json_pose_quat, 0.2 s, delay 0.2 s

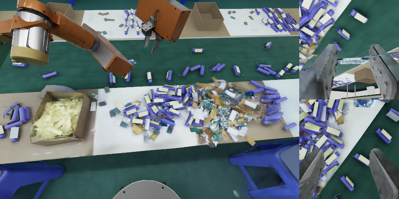R 686 -57 278, -18 25 -95, 82 57 0, 34. L 650 30 241, 33 -46 -83, 82 58 0, 23. Base. Head -6 62. Camera 296 -5 624, 47 -8 -88, -9 -99 4
{"right": {"position": [0.686, -0.057, 0.278], "rotation": [0.138, -0.459, -0.875, -0.072], "gripper": 0.034}, "left": {"position": [0.650, 0.030, 0.241], "rotation": [0.263, 0.441, 0.848, -0.134], "gripper": 0.023}, "base": [0.000, 0.000, 0.000], "head": [-0.106, 1.080]}

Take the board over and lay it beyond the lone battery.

{"right": {"rotation": [0.137, -0.460, -0.874, -0.072], "gripper": 0.033}, "left": {"position": [0.714, 0.017, 0.182], "rotation": [0.236, 0.415, 0.869, -0.127], "gripper": 0.017}, "head": [-0.104, 1.078]}
